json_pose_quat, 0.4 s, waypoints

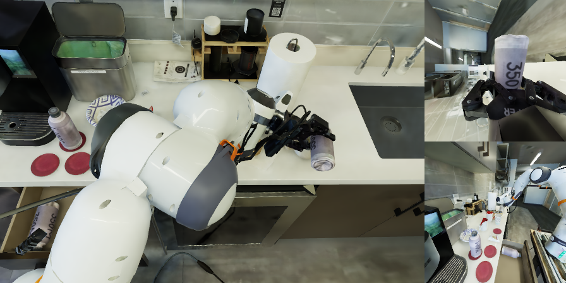R 502 -576 350, -23 -92 -33, -3 34 -94, 65. Camera 13 -203 1047, 56 -3 -82, 2 -100 5
{"arm": {"position": [0.502, -0.576, 0.350], "rotation": [0.100, -0.054, -0.813, 0.571], "gripper": 0.065}}

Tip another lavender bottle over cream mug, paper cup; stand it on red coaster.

{"arm": {"position": [0.510, -0.579, 0.347], "rotation": [0.134, -0.024, -0.806, 0.575], "gripper": 0.025}}
